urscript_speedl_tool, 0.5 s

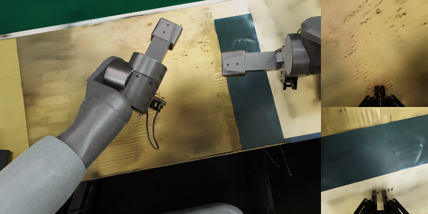R 266 953 249, 9 99 13, 1 -13 99, 10. L -35 962 185, 3 100 7, 91 0 -41, 2. Camera 968, 0 98 18, 100 0 0

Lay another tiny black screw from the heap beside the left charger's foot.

speedl(in_tool([0.003, 0.008, -0.062, 0.00, 0.00, 0.00]), a=5) # right
rq_move(223) # right
speedl(in_tool([-0.022, -0.022, -0.054, -0.01, -0.02, 0.00]), a=5) # left
rq_move(254) # left
